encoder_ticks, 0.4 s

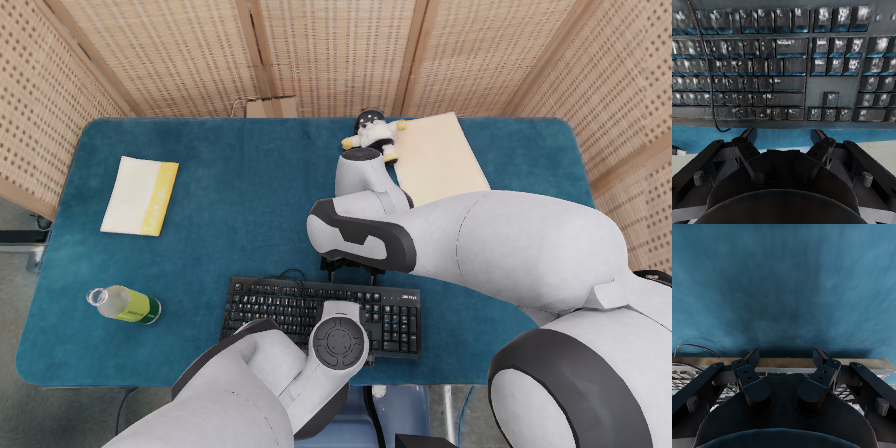R joints -2 37 27 -113 -6 119 -17, 426 -19 23, -49 -2 -87, 0 -100 2, 81. L joints -41 7 -4 -162 -8 167 -82, 252 1 29, -5 0 -100, 0 -100 0, 85. Camera 241 4 854, 36 3 -93, 8 -100 0
2030,2466,2350,757,1984,3405,1858,81,1583,2129,2005,207,1961,3949,1112,85

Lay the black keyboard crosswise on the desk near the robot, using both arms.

2022,2464,2358,709,1983,3415,1839,81,1606,2184,1999,252,1940,3992,1133,85
